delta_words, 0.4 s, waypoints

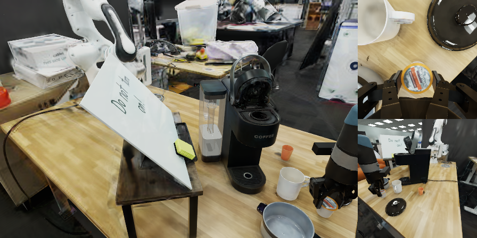R 413 525 421, -1 100 0, 100 1 -3, 47. Camera 589, -1 49 87, 100 2 0

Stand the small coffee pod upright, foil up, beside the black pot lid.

R right 1 down 9 tipaway 0 close 1
